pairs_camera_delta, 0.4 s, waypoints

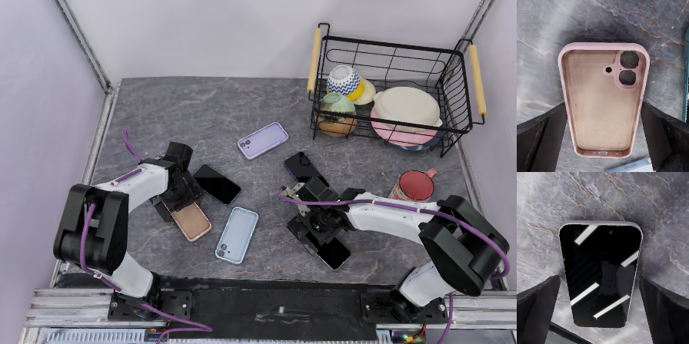R 160 173 995, -18 29 94, 73 -60 33, 85. L -209 103 1047, -12 29 95, 80 -54 27, 76. Camera 973, -3 -50 -87

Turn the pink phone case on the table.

R: position x=+1 y=+0 z=+1 rotation rx=-0.1 ry=+0.5 rz=+0.3 | L: position x=-6 y=-2 z=+0 rotation rx=+0.6 ry=-2.0 rz=+0.3 grip=-2
